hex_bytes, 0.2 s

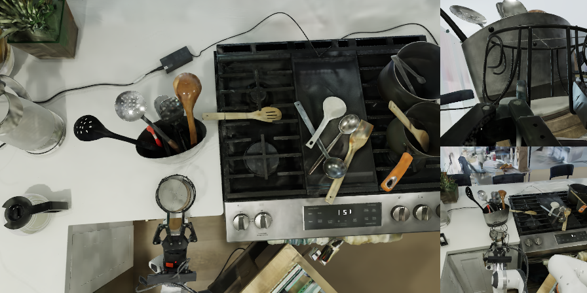R -138 901 -17, 4 -36 93, 98 21 4, 38. Camera 942, 0 98 22, 100 0 0

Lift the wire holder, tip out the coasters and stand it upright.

7FF7FA806800800800FFE
